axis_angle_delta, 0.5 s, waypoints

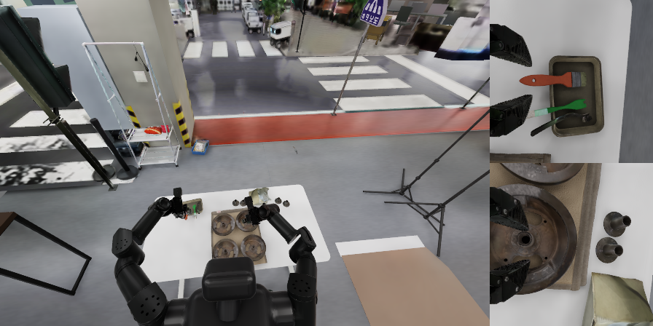R 552 -106 41, 36 11 -93, 26 -96 -1, 44. L 579 328 110, 31 9 -95, 18 -98 -4, 44. Camera -67 -39 1278, 69 -4 -73, -5 -100 0

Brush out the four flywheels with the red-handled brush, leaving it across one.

right position: 0.0 -0.1 -0.1; rotation: -0.60 0.24 -0.76 0.2
left position: 1.8 0.5 -4.6; rotation: 0.17 0.99 0.00 2.7; gripper: 4.4
